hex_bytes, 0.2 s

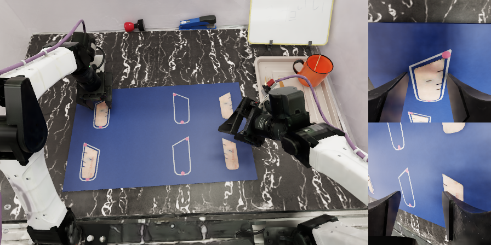R 131 618 279, -49 70 52, 77 62 -11, 62. L -286 685 409, -1 99 17, 100 0 8, 53. Camera 702, -1 90 44, 100 1 0

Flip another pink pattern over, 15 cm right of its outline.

84F7A281995886690440B7FF8087E47FD7F68039F5
